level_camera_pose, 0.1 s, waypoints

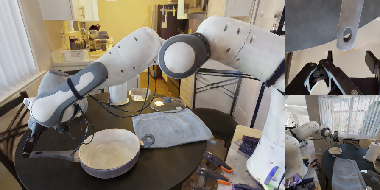R -455 450 519, -48 87 -12, 26 1 -97, 59. Camera 568, -1 39 92, 100 2 0
R386612380452587488526501403059

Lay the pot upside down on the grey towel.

R385618380452587488525501403059
